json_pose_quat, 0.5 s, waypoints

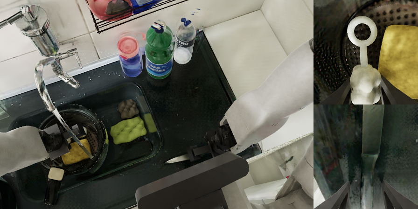R 232 -184 128, 0 0 -100, 100 -9 0, 47. L 467 290 61, 23 -13 -96, -97 -7 -22, 38. Camera 135 63 1125, 30 -12 -95, -36 -93 0
{"right": {"position": [0.232, -0.184, 0.128], "rotation": [0.003, -0.739, -0.673, 0.000], "gripper": 0.047}, "left": {"position": [0.467, 0.290, 0.061], "rotation": [0.033, -0.721, 0.680, -0.130], "gripper": 0.038}}

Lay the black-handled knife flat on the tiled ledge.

{"right": {"position": [0.233, -0.185, 0.128], "rotation": [0.003, -0.740, -0.672, 0.001], "gripper": 0.000}, "left": {"rotation": [0.030, -0.722, 0.678, -0.136], "gripper": 0.050}}
